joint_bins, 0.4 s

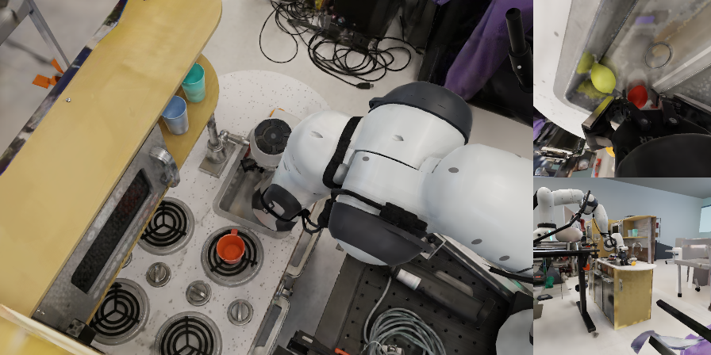R joints 2 78 -19 -91 14 179 30, 601 -240 -51, 16 -30 -94, 71 70 -10, 53. Camera 346 291 1045, 20 -40 -89, -89 -45 0

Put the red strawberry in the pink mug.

128 128 128 127 128 129 128 37
